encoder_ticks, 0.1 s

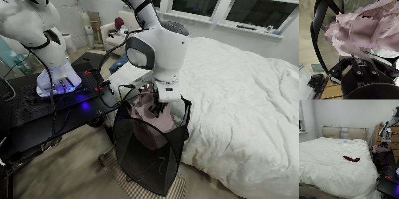R joints -46 25 -16 -120 12 147 8, 284 -526 234, 2 -4 -100, 98 19 1, 28. Camera 46 -698 637, 47 48 -74, 78 -62 9
1529,2335,1865,688,2188,3717,2138,28

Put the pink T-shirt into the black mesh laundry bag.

1500,2421,1890,728,2209,3731,2098,0
